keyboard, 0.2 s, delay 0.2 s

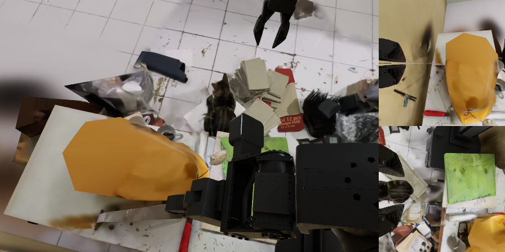R 261 742 608, -15 87 -46, -99 -10 12, 49. L -32 537 51, -53 85 3, 83 52 -21, 2. Camera 1050, 0 92 38, 100 0 0

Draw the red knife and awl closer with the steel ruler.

L> d6 r8 s1 l2 x2
